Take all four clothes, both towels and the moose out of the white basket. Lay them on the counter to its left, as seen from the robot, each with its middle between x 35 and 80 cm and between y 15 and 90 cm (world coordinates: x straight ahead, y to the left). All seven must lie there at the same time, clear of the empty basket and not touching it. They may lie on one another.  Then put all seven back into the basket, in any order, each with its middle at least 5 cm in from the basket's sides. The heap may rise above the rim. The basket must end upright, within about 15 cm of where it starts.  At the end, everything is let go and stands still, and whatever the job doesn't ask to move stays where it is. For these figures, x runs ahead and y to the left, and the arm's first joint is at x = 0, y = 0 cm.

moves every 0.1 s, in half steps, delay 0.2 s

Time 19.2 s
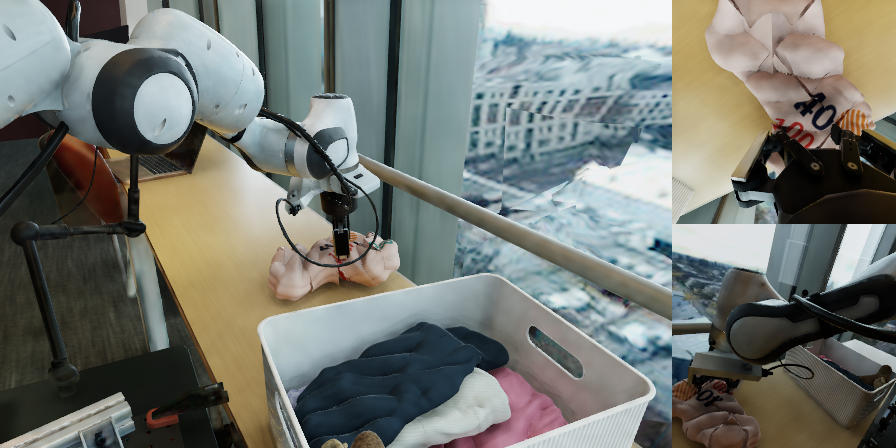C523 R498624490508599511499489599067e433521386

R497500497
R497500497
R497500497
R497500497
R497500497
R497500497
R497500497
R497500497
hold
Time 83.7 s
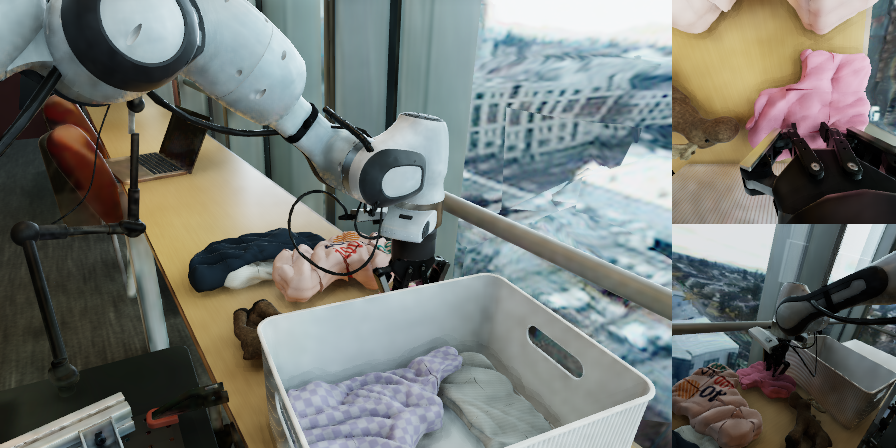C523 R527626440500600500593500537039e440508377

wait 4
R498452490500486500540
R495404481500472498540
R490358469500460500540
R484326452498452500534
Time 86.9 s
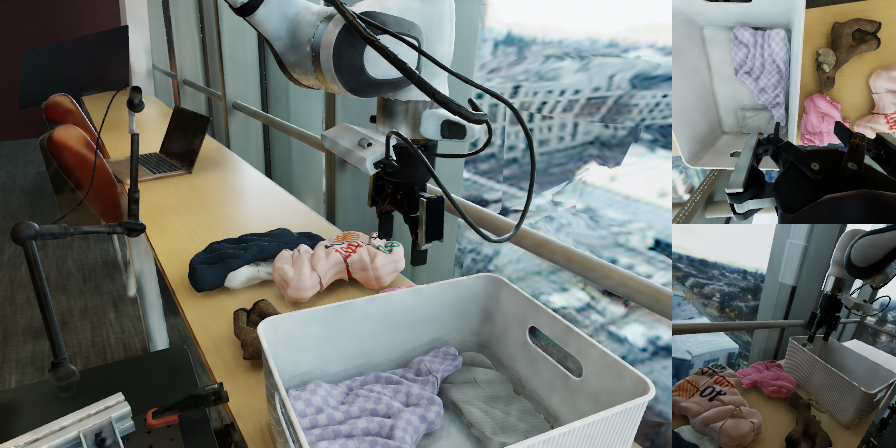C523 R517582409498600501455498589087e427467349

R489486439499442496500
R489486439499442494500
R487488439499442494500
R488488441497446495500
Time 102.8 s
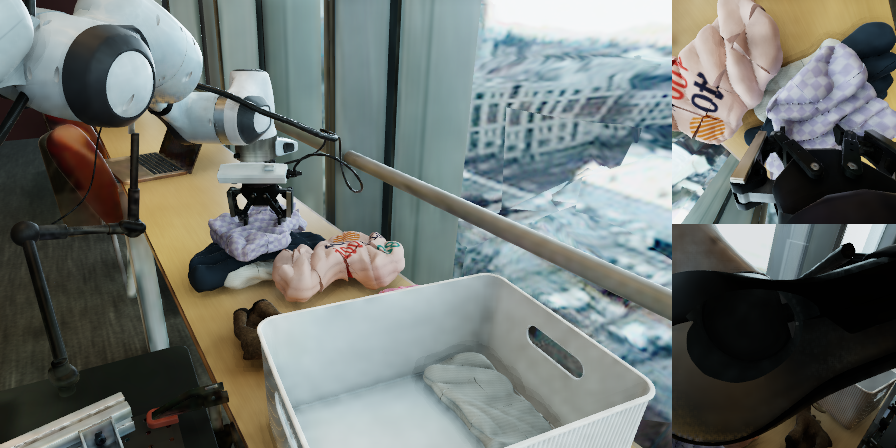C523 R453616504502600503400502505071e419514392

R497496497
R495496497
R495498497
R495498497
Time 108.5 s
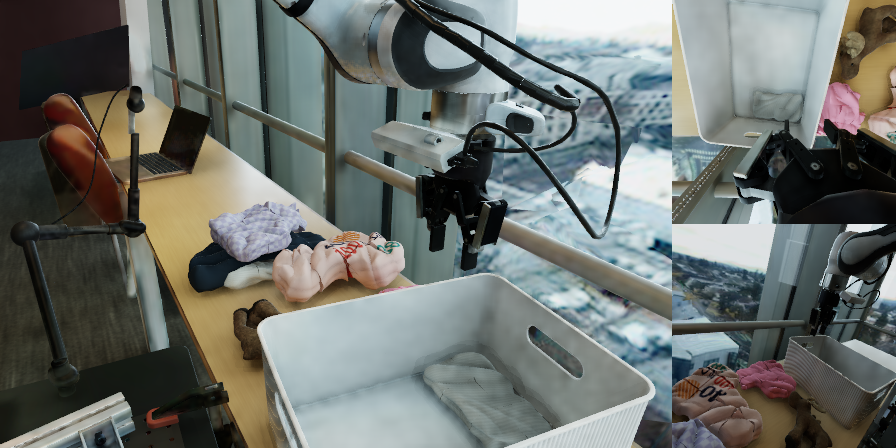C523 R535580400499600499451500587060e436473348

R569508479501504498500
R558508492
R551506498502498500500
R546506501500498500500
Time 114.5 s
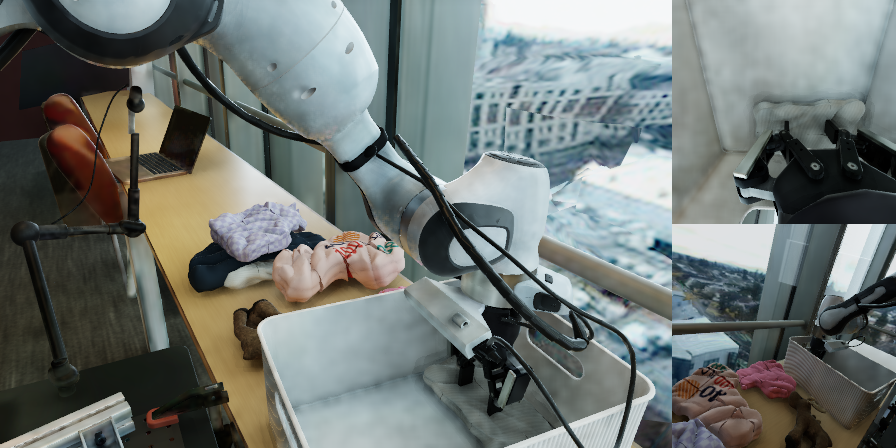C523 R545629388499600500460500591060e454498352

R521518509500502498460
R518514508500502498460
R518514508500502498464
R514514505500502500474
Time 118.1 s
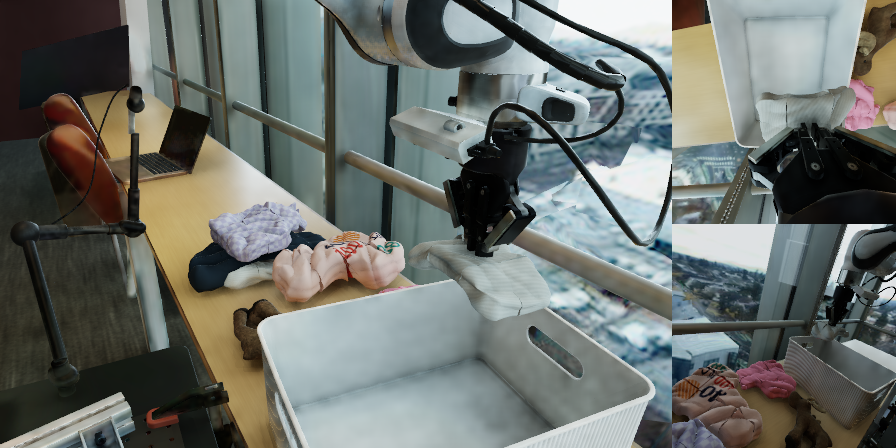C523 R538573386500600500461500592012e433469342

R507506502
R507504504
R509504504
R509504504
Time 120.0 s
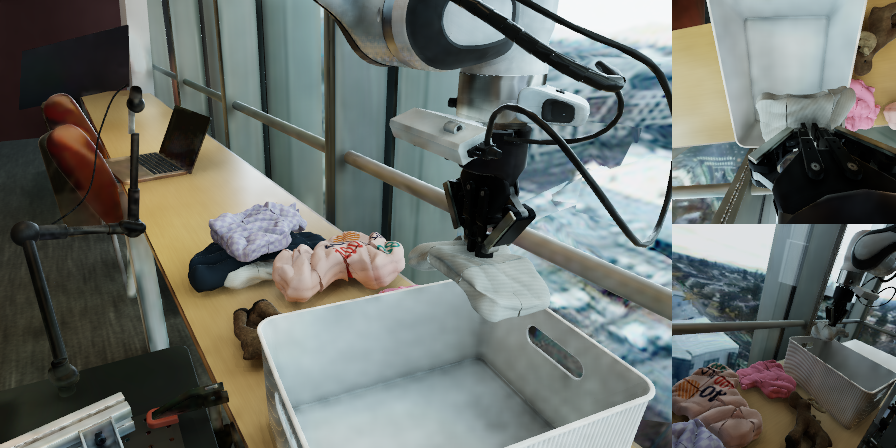C523 R538573387500600500461500592012e433469343

R399468551
R395468544
R401476534500516500490
R408484529500532500490
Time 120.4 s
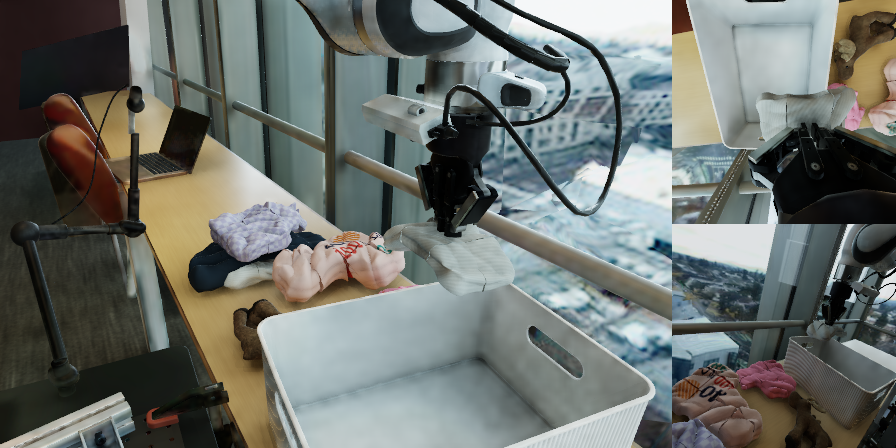C523 R529570396500600500461500592012e429466344

R409490531500540498490
R405494533500542498490
R408496535500538498490
R404494538500538500490
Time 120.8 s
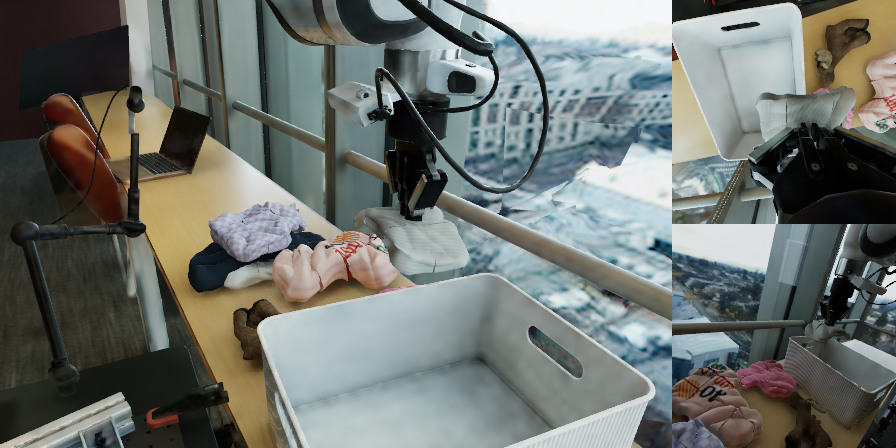C523 R518568404500600500474500597012e423463343

R404494538500540500490
R410492534500538500490
R408494535500538498490
R406494535500538498490
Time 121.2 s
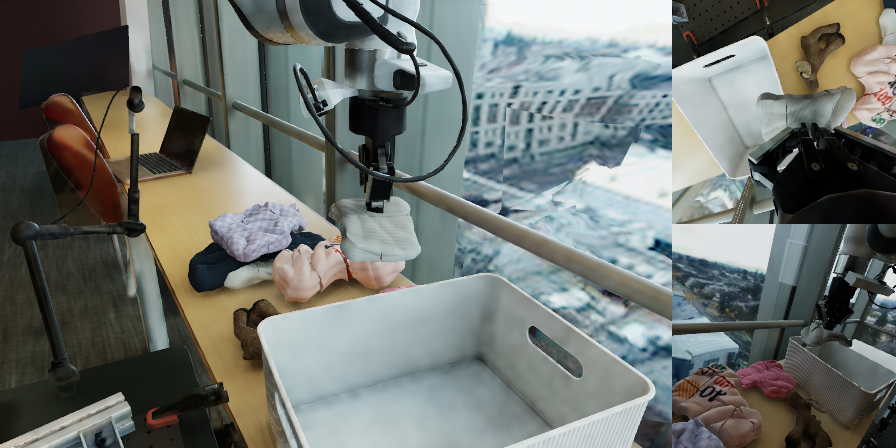C523 R507569412500600500494500600012e418461344

R409494532501538498490
R408494535502538500490
R408492535500540500490
R413492532500538500490
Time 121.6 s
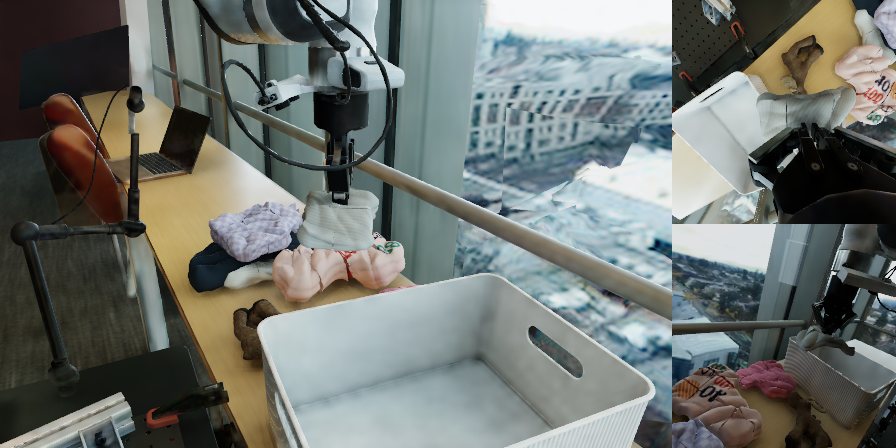C523 R495569420500600500513500599012e414459344

R412494534500538500490
R412494534500540498490
R415494531500538498490
R413494533500540498490
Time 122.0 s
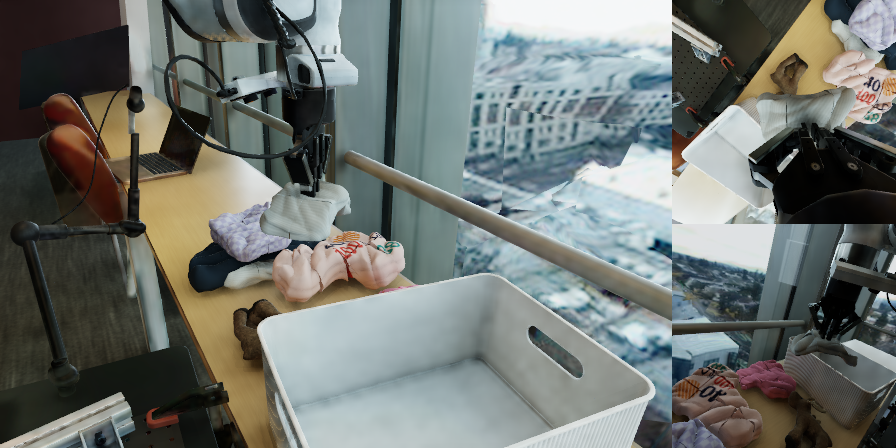C523 R484568428500600500532500595012e410458344

R412496536500542500490
R424496527500538500490
R426498526500542500490
R427502528500548500490
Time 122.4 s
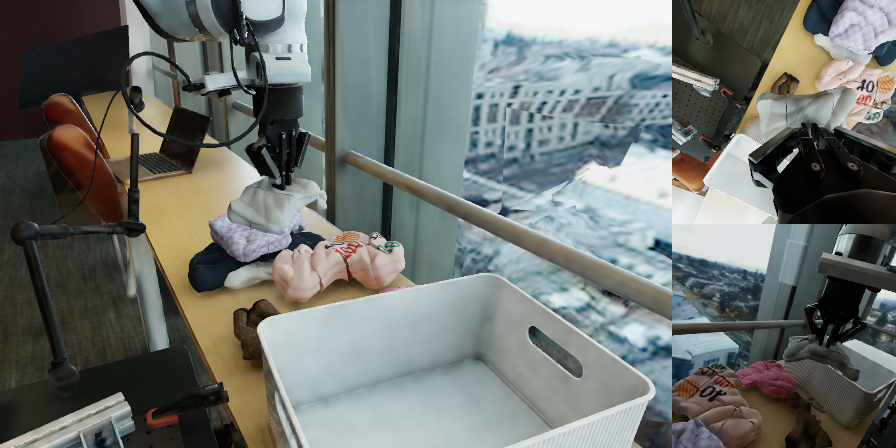C523 R473568435500600499548501588012e408458345

R425508529500552500490
R423514531500556500490
R424526533500552500490
R426538535500550500490
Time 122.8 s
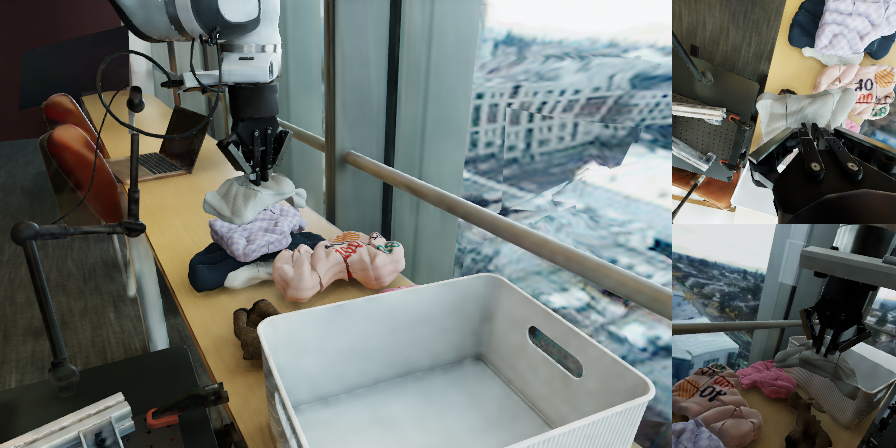C523 R462569442500600500569500572012e405458347

R432558533500534500490
R439572529500520500490
R445580528498510500490
R458588521
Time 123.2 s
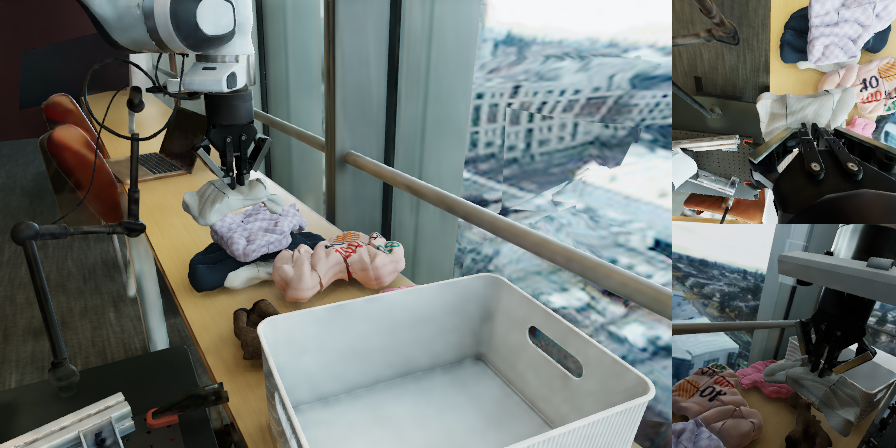C523 R451574449500600500583500556012e404459350

R466592514
R474596511
R481598505
R486600501
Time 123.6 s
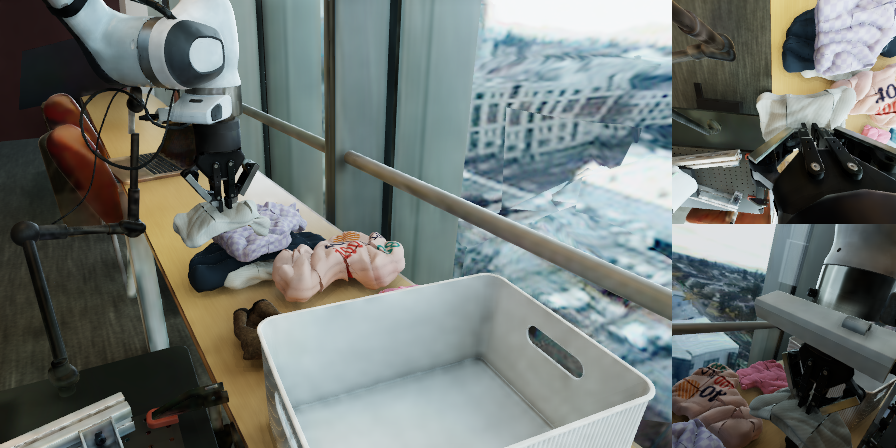C523 R445586453500600500585500553012e406462356

R489600498
R493600496
R495600495
R496600493
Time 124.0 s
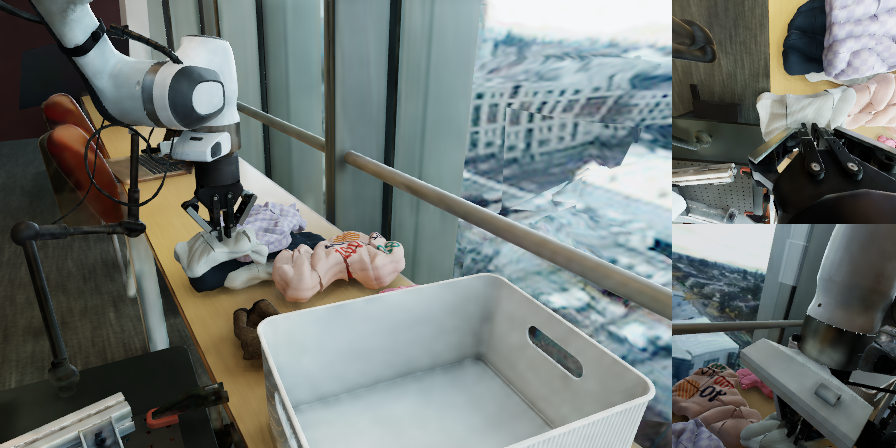C523 R443601454500600500585501553012e408467363

R498596492
R499588494
R501570496
R502556500
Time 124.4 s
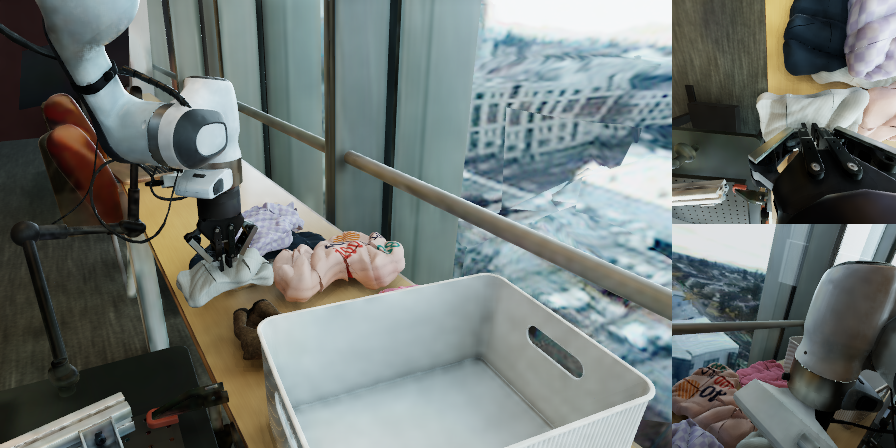C523 R443616453499600500585501553012e411473370

R504544501
R504534501
R504528501
R504526499
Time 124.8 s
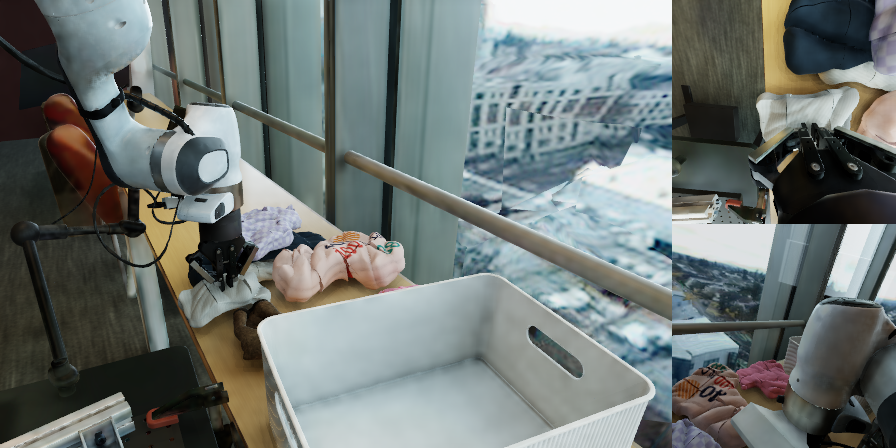C523 R442625453499600500585501553012e413478374

R504522499
R503522497
R503522497
R501522498
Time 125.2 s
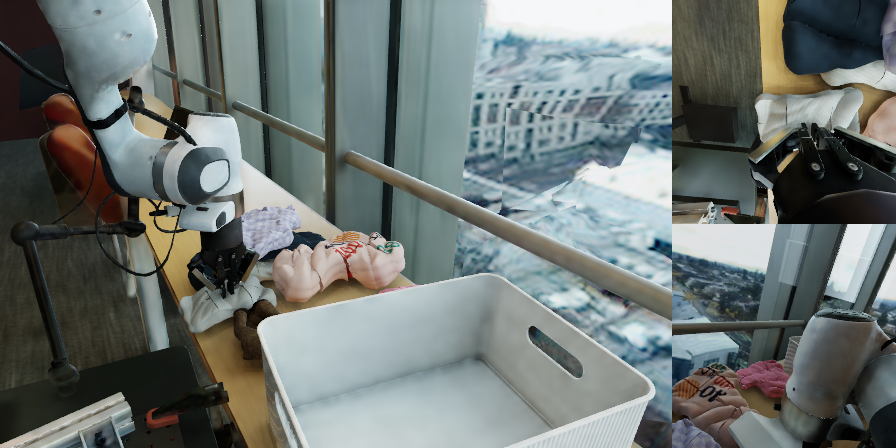C523 R442628453499600500585501553012e414480376

R501518498
R501512498500500498529
R503506497500500498529
R503502497500500498528
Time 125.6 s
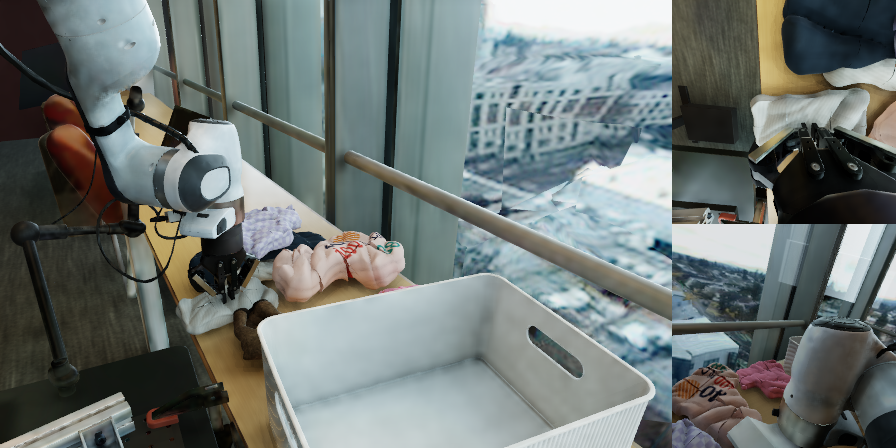C523 R442631453499600500585501553012e414482377

R503502497500500498518
R503502495498500499509
R501502496
hold
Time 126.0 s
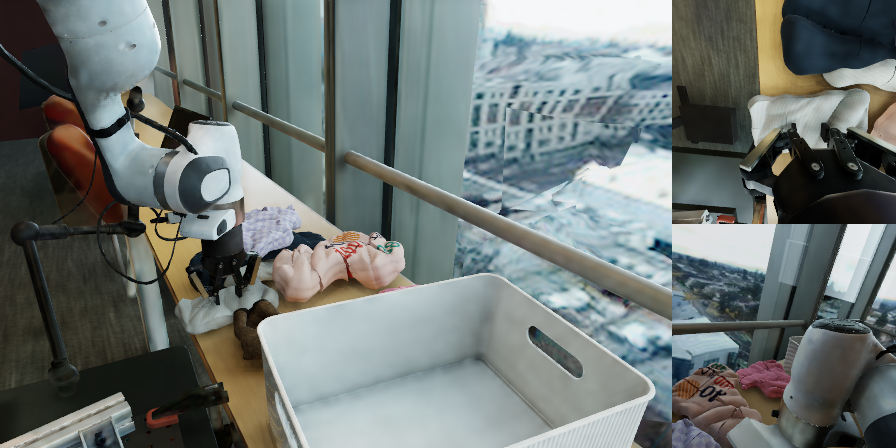C523 R443632454499600500585500553040e414482378

hold
hold
hold
hold
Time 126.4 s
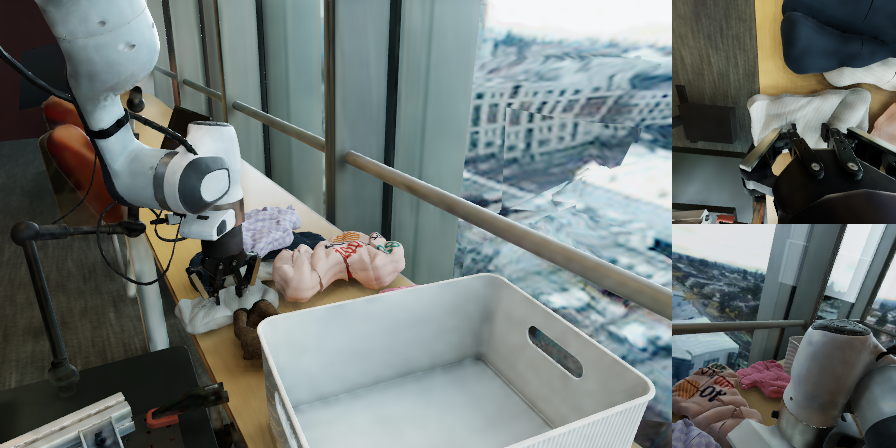C523 R443632453500600500585500553040e414482378

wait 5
R509450494500492500530
R516402490500484500530
R523356484500476500528
R527322477500470500518
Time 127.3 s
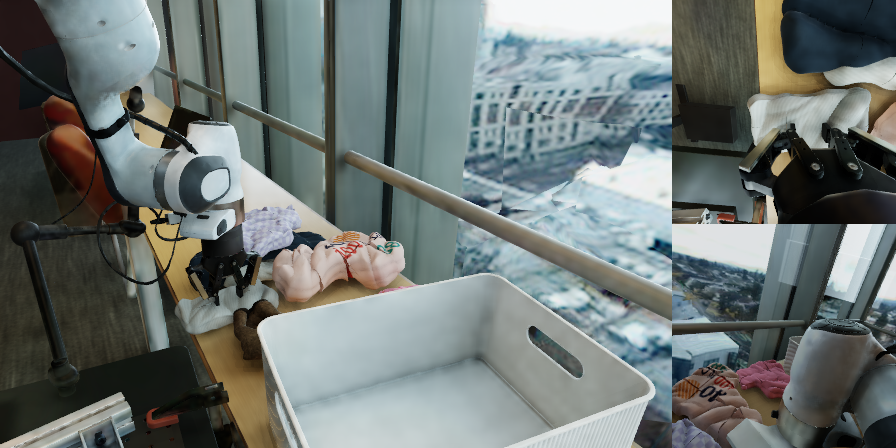C523 R443631453500600499584500554047e414481377

R518360473502476501508
R522364462502474501500
R525372451501470504500
R540374443501462504500
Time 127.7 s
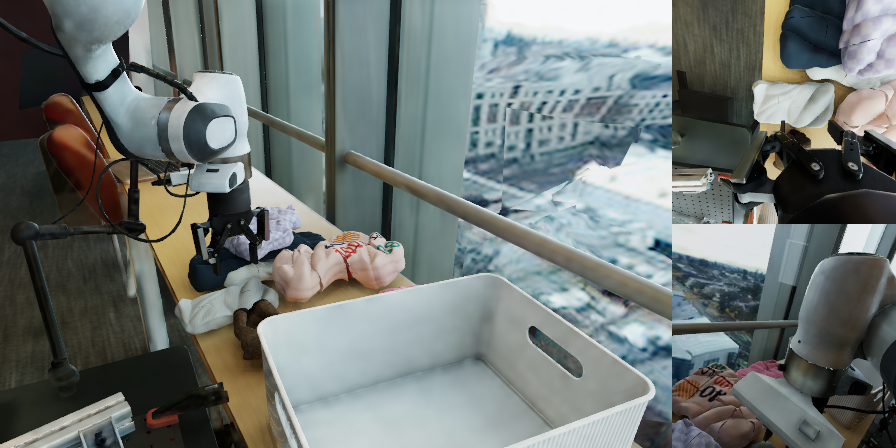C523 R448610454502600499578499562071e411472368

R555372437501458504500
R550398443503452503500
R539426447503446503500
R528452456501442504500
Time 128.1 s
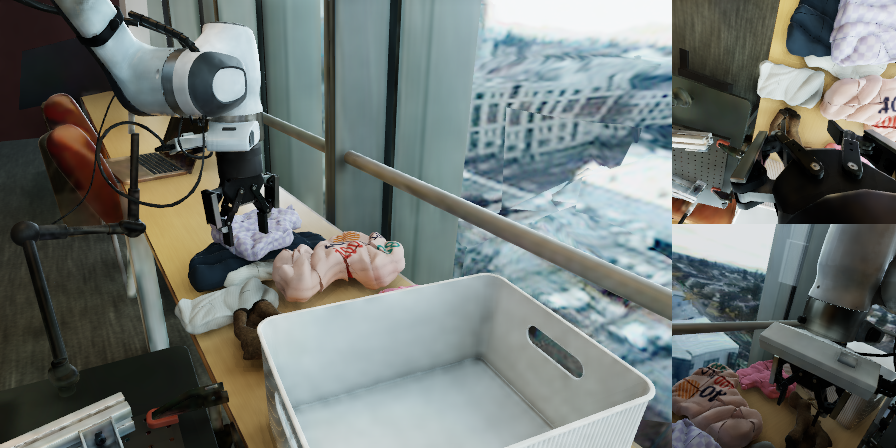C523 R457592448502600498567500574070e410465359

R523468459501438504500
R526474463501438504500
R532474461501438504500
R538474460503438503500
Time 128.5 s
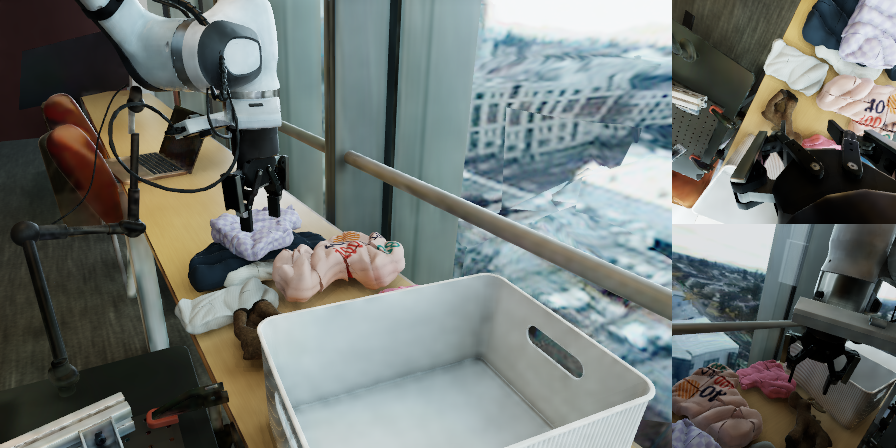C523 R464585443502600499545501589070e410462353

R541474459503438503500
R544476460503438503500
R546480460503438503500
R548484461503436503500
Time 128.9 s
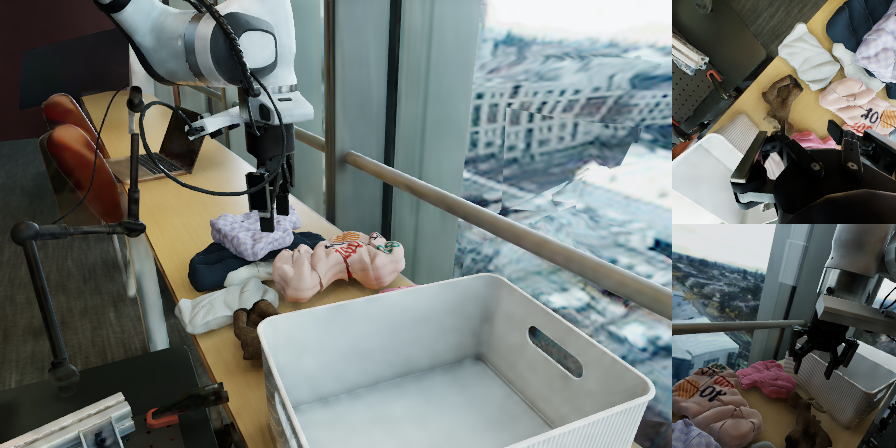C523 R471582438501600499518501598070e411461350

R550488461503436503500
R553490462502438501500
R549492465502440501500
R535494475500454502500
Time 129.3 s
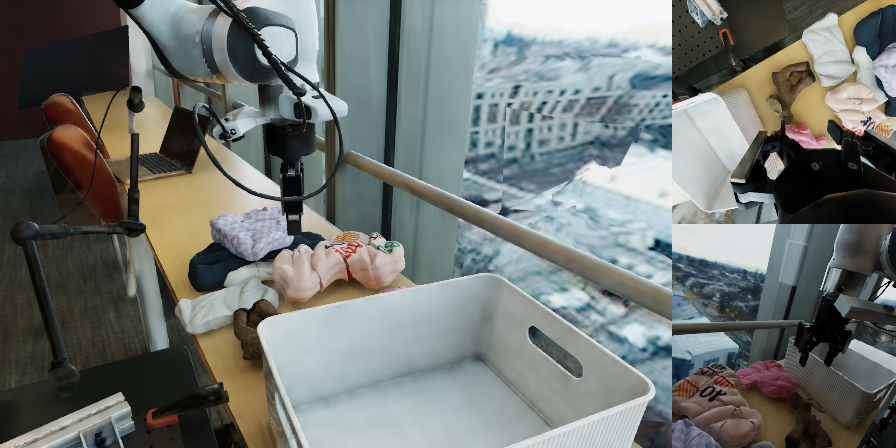C523 R479581432501600499488501599070e413461348

R530496480500460502500
R527498485500462502500
R526500488502464501500
R526502489502468501500
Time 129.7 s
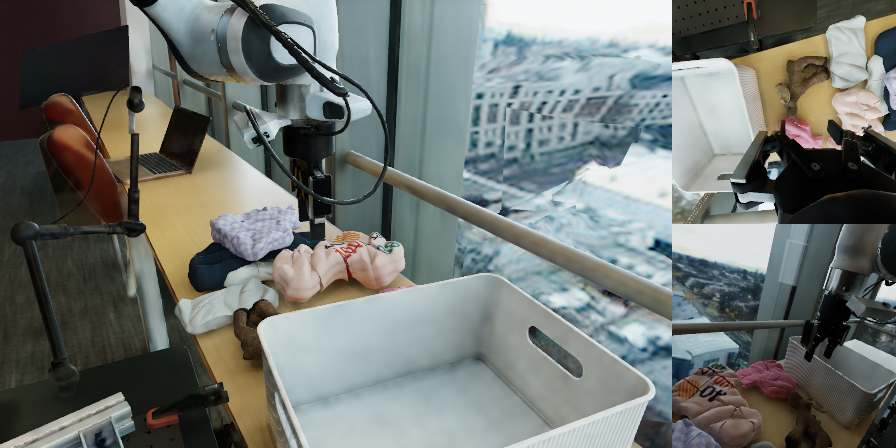C523 R486580427501600499467501595070e415461347

R521504493502476501500
R517504496502478501500
R518502498502480501500
R518502498502478501500
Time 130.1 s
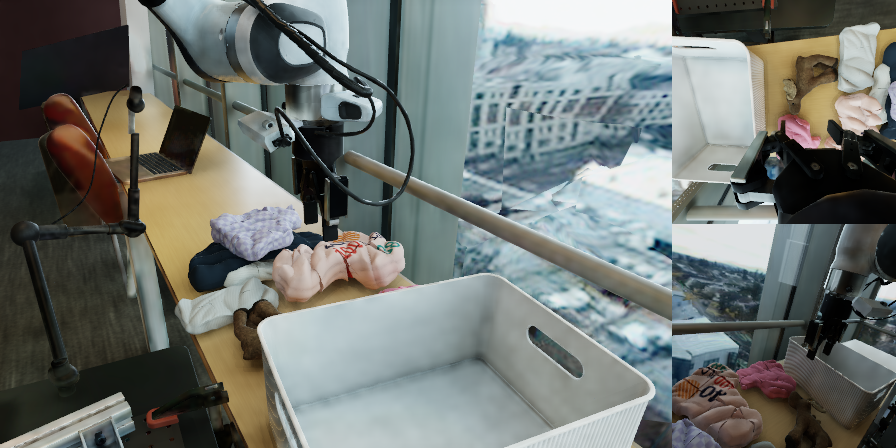C523 R489580424501600499456501590070e416461346

R519502495502478501500
R516502496502482501500
R512502499502486501500
R507502502502490501500
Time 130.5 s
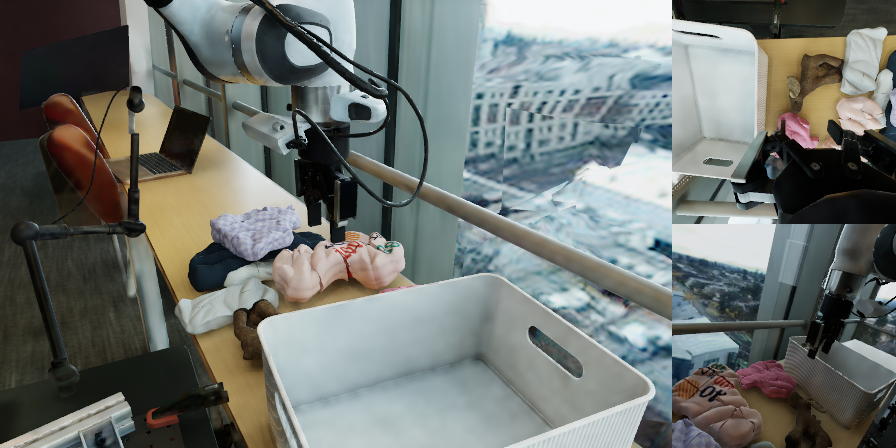C523 R491580423501600499449501586070e417461346

R503500505502492501500
R501500506502492501500
R501500506502494501500
R503500503
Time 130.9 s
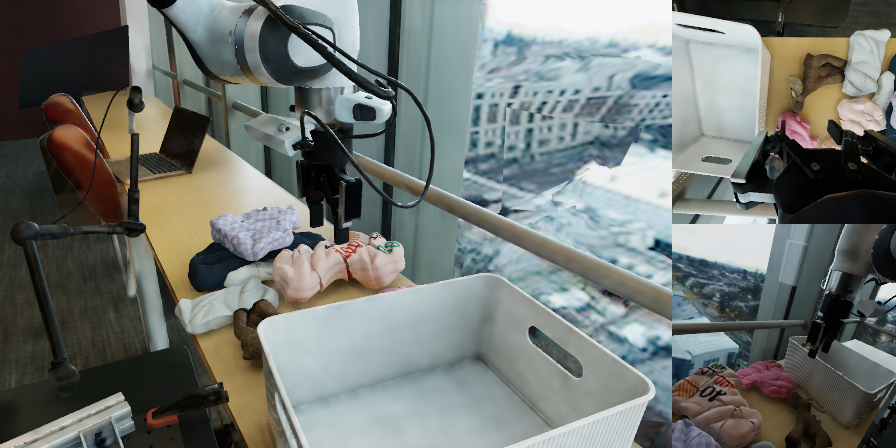C523 R492581423501600499447501585070e417461346

hold
hold
hold
hold
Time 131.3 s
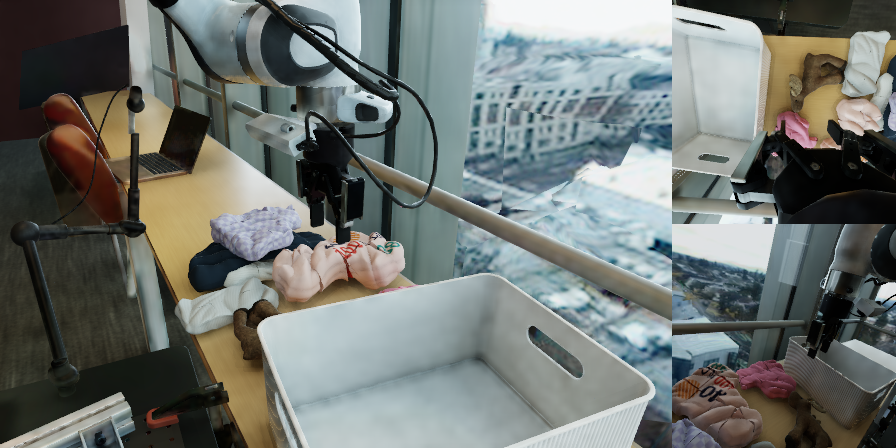C523 R492581423500600500445500584070e418462346

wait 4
R499530502
R501560504500498500500
R501586506
R504604509
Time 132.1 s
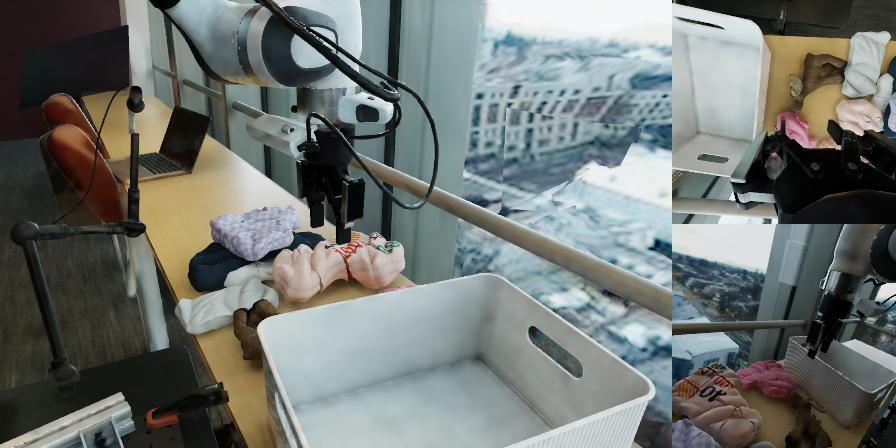C523 R492582423500600500445500583070e419462347

R504610509
R506610507501496498500
R507606504501496496500
R507602504501496496500
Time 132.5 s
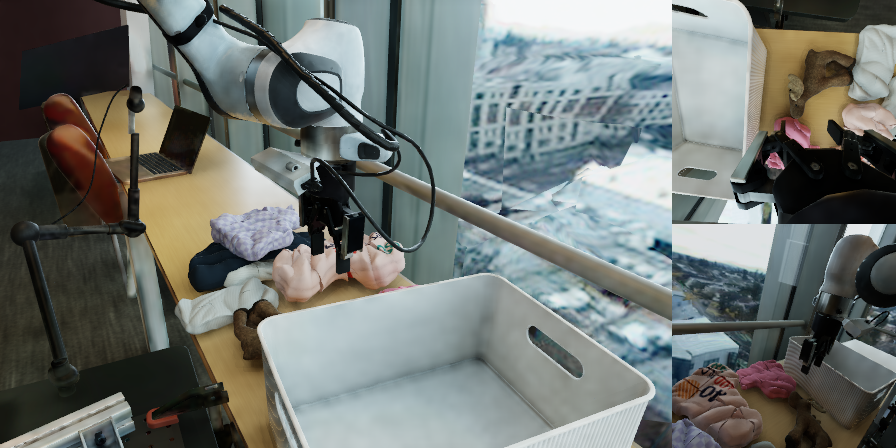C523 R492596424498600500445499583070e424467351

R509600504501494494500
R511600503501496494500
R513600503501496494500
R515598503499496494500
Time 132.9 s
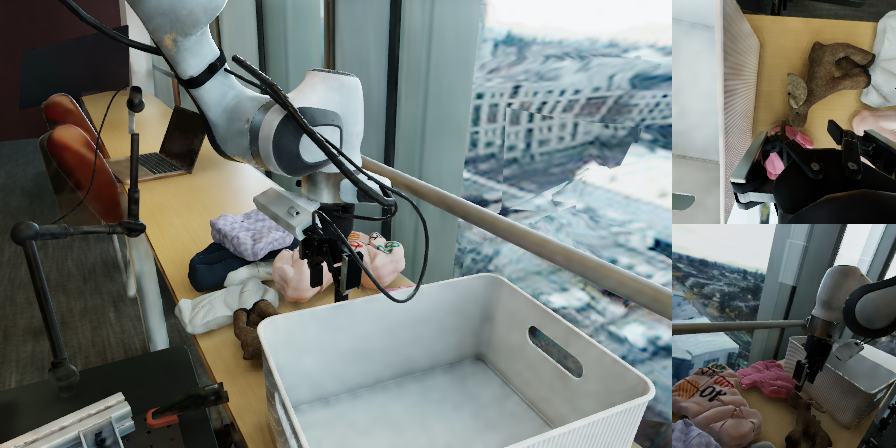C523 R491611425497600500444498583070e430473356

R515582504499496494500
R515566504498496492500
R514548505500498492500
R514538505500498492500
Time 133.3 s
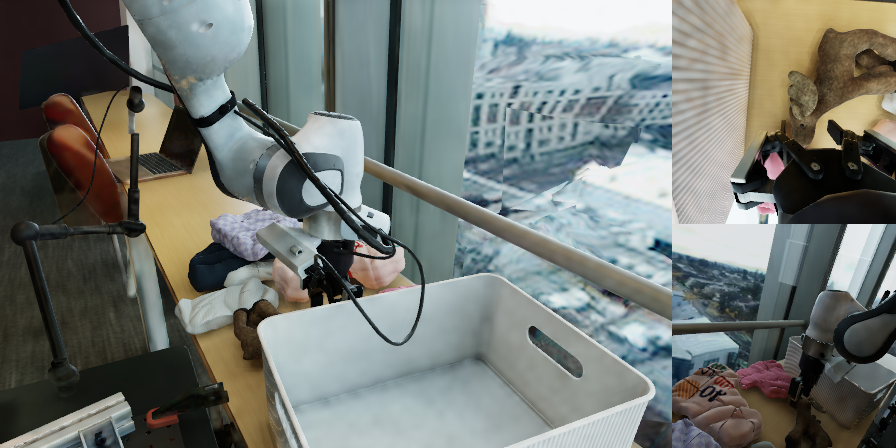C523 R491624425497600500444498582070e435480360

R511528503500498492500
R511524503498498492500
R511516502498498492460
R509510502499498494460
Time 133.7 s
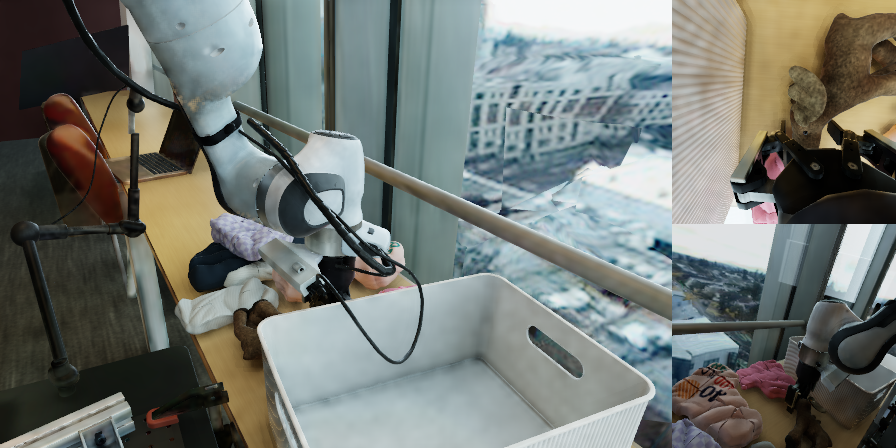C523 R492630425497600501443498582070e437484362

R509506502499498494460
R508502500499498494460
R508502500499498494460
R506502499499498494460
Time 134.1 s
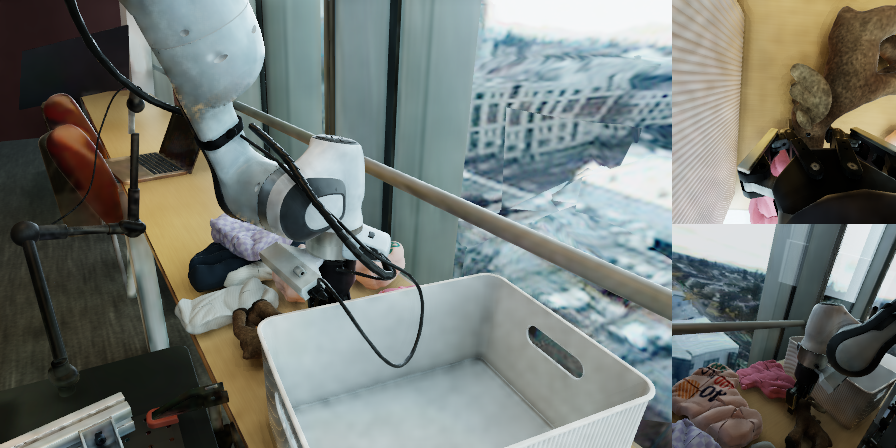C523 R492632425497600501443498582045e438485363

R506502499499498494460
R505504497499500494460
R503504495
R501504496
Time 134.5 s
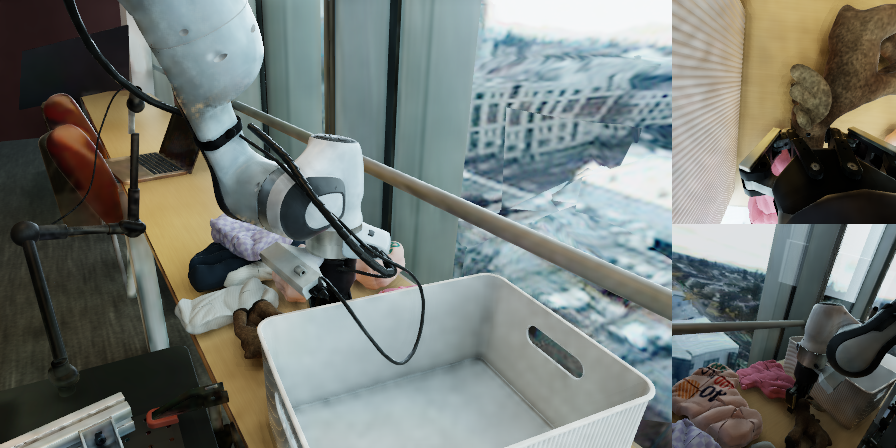C523 R493631426499600500442499582042e437485363

R499502496
R497502495
R497452497
R497402497
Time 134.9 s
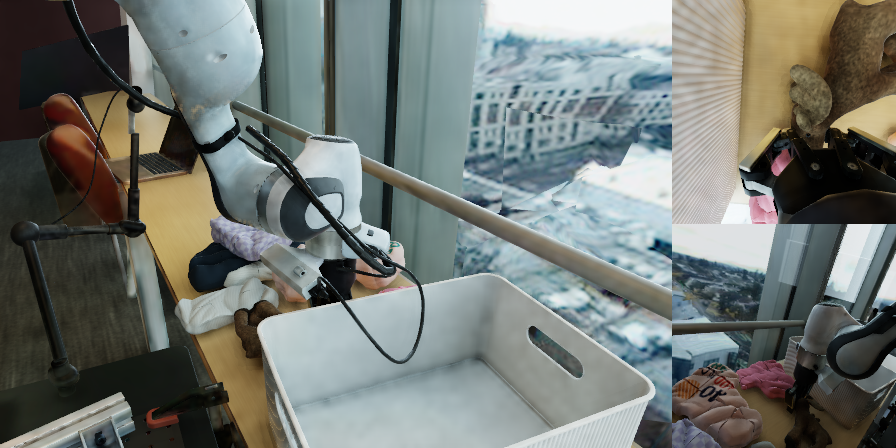C523 R493632426500600500442500582042e437485364

R495354497
R490316492
R483348488
R474346486
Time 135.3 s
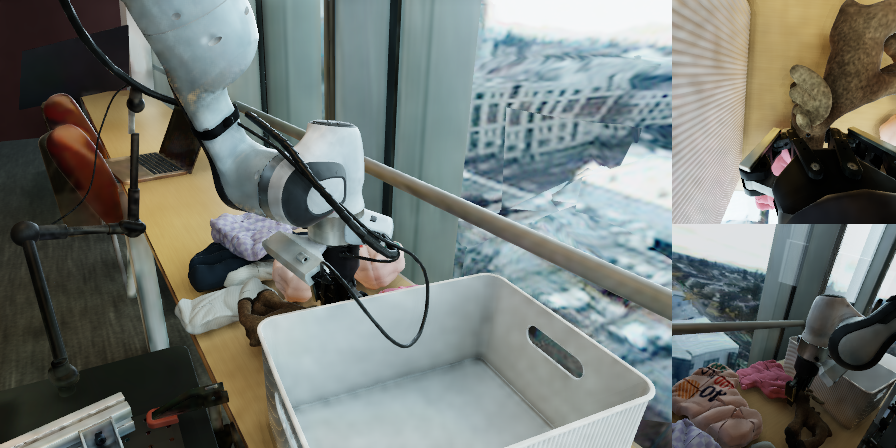C523 R496623427502600501443501582042e434481362

R470348487499500506490
R469352489500500508490
R469354493500498508490
R469370493502498510490
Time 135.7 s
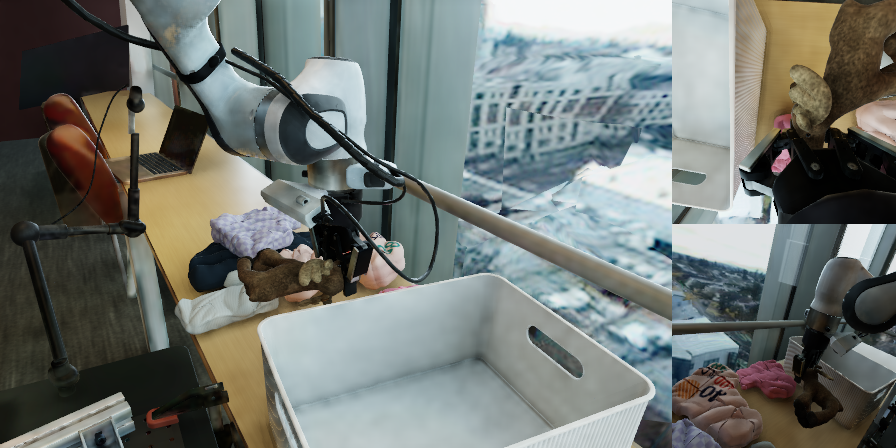C523 R497602426504600499443503582042e427471355

R470386495502498510490
R472422496502498510490
R475450500502498510490
R476472502502496510490
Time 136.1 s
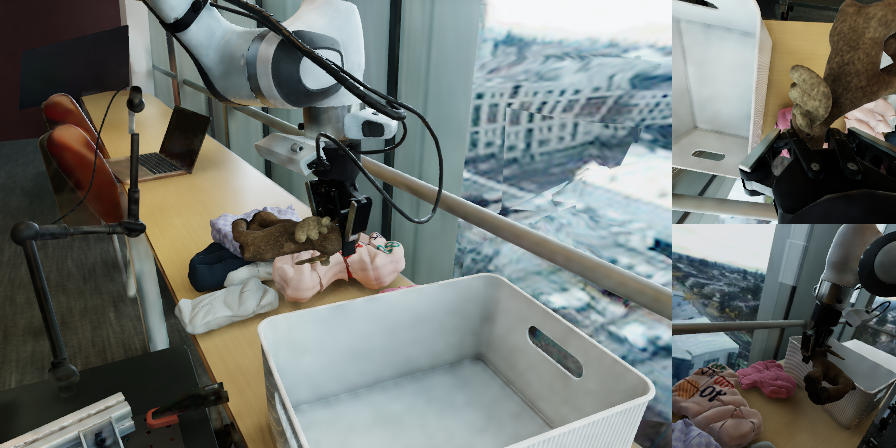C523 R496586425504600499444503583042e421465350

R478482501502496510490
R478484503502496510490
R478484503502496510490
R482482502502498508490
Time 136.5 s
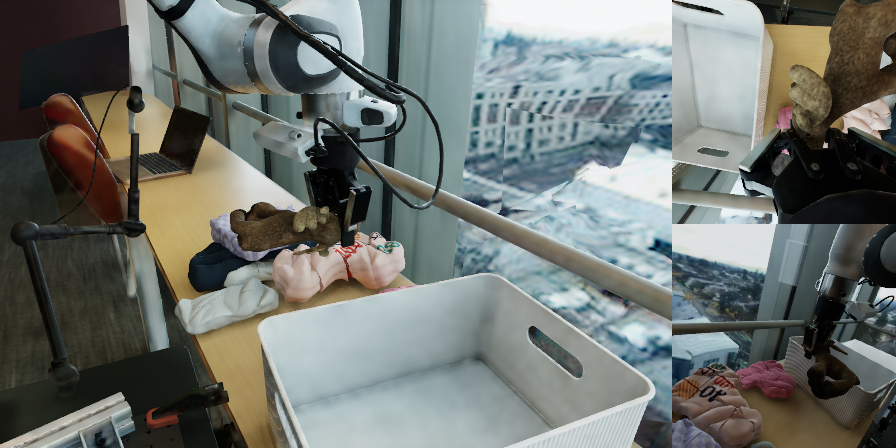C523 R496583425504600499444503583042e420463348

R490482500
R498486500
R500494500
hold
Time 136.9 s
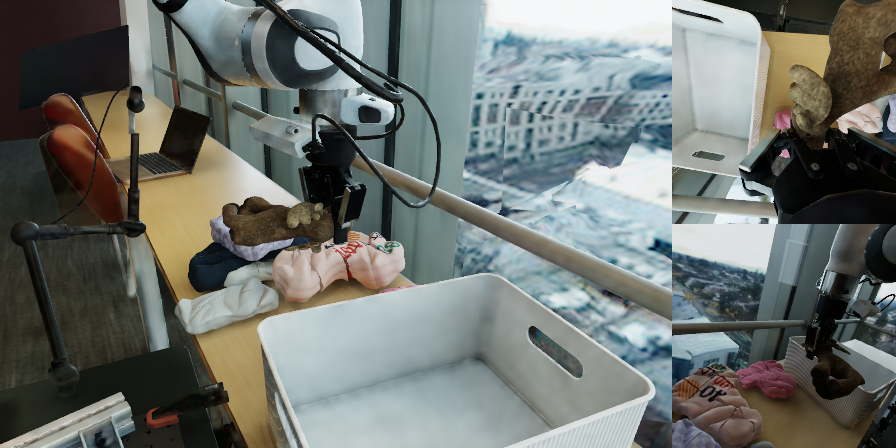C523 R493582425500600499443501582042e419463348

R502504501
R500504502
R502504501
R502504501
R502504501
R502504501
R502504501
R502504501
R502504501
hold
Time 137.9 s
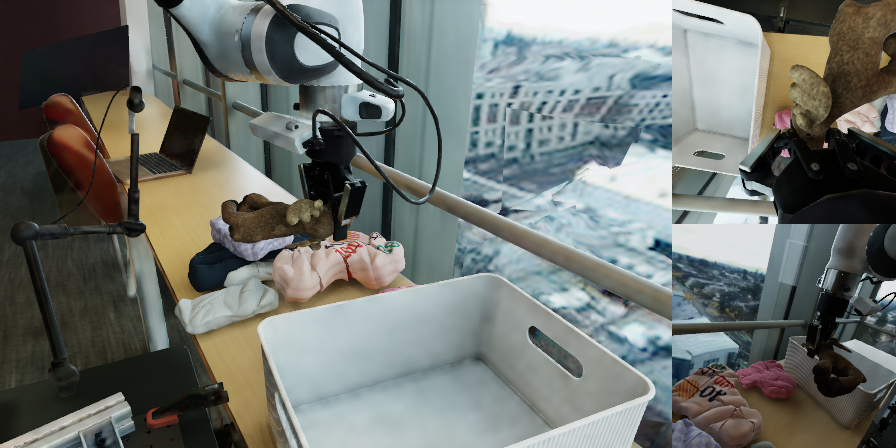C523 R493580425500600500443500582042e419462347

hold
hold
R520500479
R538500452
R553500429
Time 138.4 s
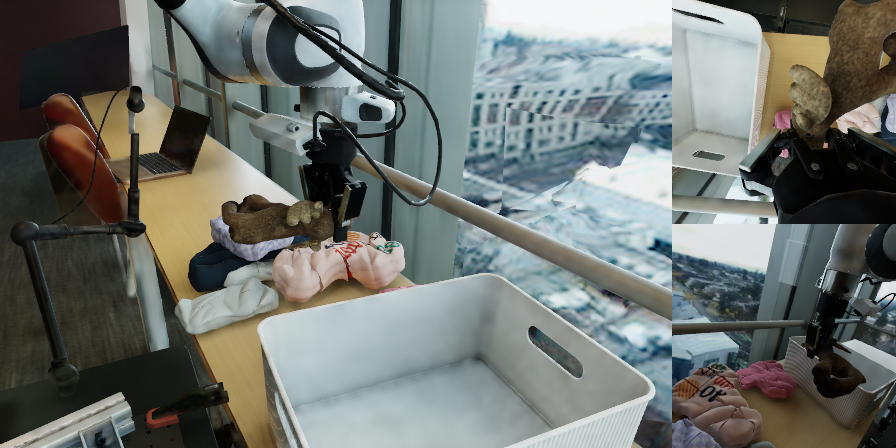C523 R493581425500600500443500582042e419463347

R560500417
R557500414502500500490
R551500415
R546498419502500500490
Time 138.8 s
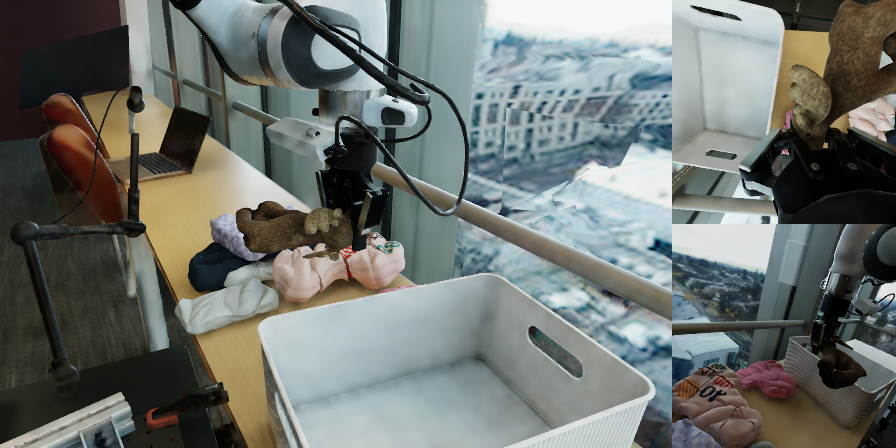C523 R501581416500600499444501583042e421463345

R546498419
R544498419502500500490
R544498419
R546498419502500500490
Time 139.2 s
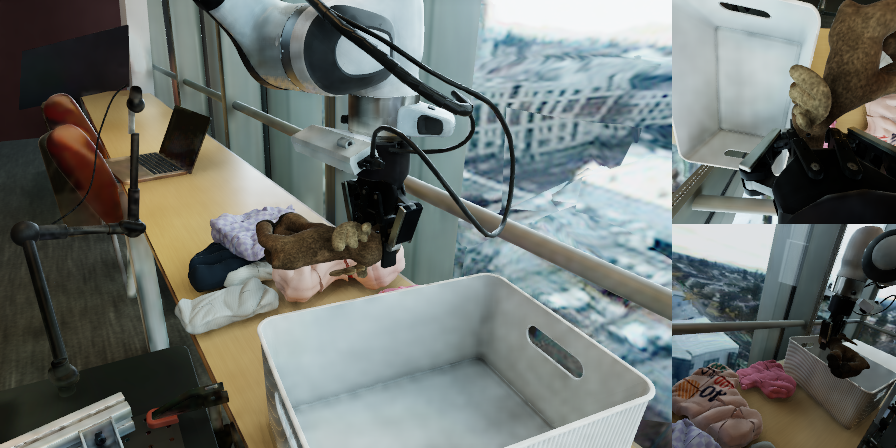C523 R510581404500600499445501583041e423463342

R546498419
R548498420502500500490
R551498422
R554498425502502500490
